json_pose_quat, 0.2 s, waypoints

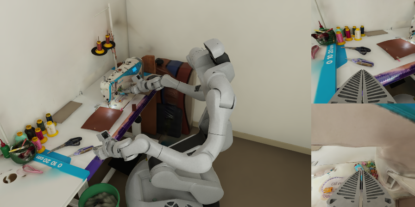R 284 -584 41, 69 -56 -46, -63 -78 0, 4. L 477 87 95, 52 -64 -56, -78 -63 0, 0. Base. Camera 307 1094 1057, -13 -81 -56, -99 16 0
{"right": {"position": [0.284, -0.584, 0.041], "rotation": [0.175, 0.806, -0.285, 0.489], "gripper": 0.004}, "left": {"position": [0.477, 0.087, 0.095], "rotation": [0.201, 0.796, -0.383, 0.424], "gripper": 0.000}, "base": [0.000, 0.000, 0.000]}

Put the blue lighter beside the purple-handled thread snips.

{"right": {"position": [0.296, -0.599, 0.030], "rotation": [0.175, 0.805, -0.287, 0.489], "gripper": 0.000}, "left": {"position": [0.477, 0.086, 0.095]}}
